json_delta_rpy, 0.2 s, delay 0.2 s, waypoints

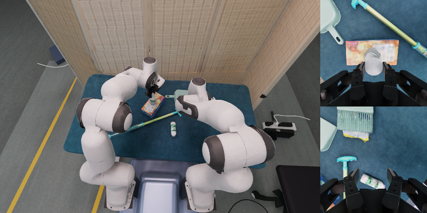R 424 -191 178, -1 0 -100, -88 -48 1, 57. L 572 67 182, 0 0 -100, -85 52 0, 36. Camera -154 -3 1208, 52 1 -86, 2 -100 0

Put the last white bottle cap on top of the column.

{"right": {"position": {"x": 0.6, "y": 0.4, "z": -0.7}, "rotation": {"roll": -0.3, "pitch": -0.2, "yaw": -0.5}, "grip": 0.67}, "left": {"position": {"x": 7.9, "y": -0.6, "z": -3.4}, "rotation": {"roll": -0.1, "pitch": -0.2, "yaw": -0.1}, "grip": 0.00}}
